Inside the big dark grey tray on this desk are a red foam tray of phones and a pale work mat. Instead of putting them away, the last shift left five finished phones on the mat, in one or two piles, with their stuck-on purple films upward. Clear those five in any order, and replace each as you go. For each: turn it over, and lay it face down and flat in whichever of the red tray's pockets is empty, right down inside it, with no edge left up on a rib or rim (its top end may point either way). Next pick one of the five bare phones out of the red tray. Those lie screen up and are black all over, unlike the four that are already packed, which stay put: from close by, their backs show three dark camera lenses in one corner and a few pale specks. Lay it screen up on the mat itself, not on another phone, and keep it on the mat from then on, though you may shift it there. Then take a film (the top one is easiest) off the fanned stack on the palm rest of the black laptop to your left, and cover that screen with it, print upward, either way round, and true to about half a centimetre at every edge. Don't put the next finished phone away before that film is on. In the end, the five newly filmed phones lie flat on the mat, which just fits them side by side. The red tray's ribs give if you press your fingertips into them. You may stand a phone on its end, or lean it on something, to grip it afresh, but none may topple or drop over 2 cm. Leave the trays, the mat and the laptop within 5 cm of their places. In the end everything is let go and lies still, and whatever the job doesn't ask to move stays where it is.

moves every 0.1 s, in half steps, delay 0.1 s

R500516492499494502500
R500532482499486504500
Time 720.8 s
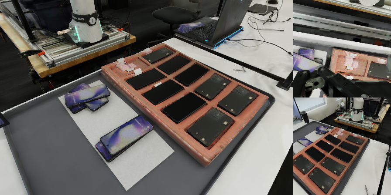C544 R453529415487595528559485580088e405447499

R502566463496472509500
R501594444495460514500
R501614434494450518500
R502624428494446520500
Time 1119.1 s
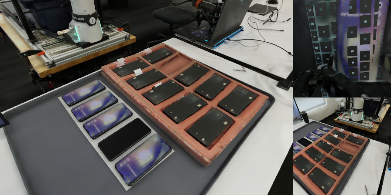C544 R597612519498600501434498575081e499489482

R500500500498502499500
R500500498497504497500
R500500498497504497478
R500500498497504497478
R500500498497504497481
R497504503497502497490
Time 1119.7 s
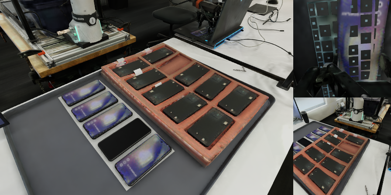C544 R597612519499600501435498576069e499489482

R496504501497502497490
R498504500497502497490
R498504500
R498504500
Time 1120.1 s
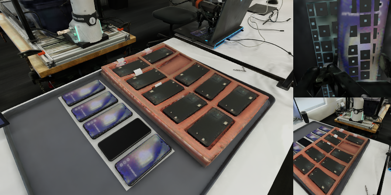C544 R597612519499600501435499576069e498489483

R498504500
R498504500
R498506500
R498506500
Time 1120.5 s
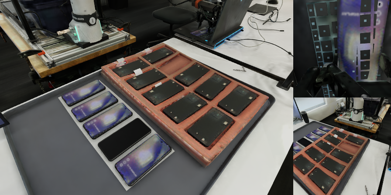C544 R597612519500600500435501576069e498488483

R498506500
R498506500
R498506500
R498506500
R498506500
R498506500
R498506500
R498506500
R498506500
R498506500
R498506500
R497494503
R495482503
R481462507
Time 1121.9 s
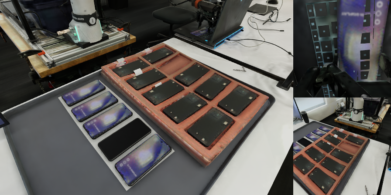C544 R597612519501600500436501577069e497487483

R465442508
R444424497
R426412482
R405424444
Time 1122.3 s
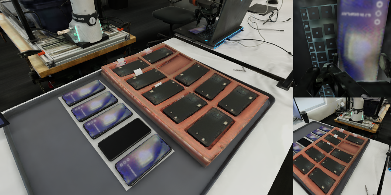C544 R591605520501600499436502577069e493480482

R389440411
R380458384
R378470373503496503490
R380474372505492503490
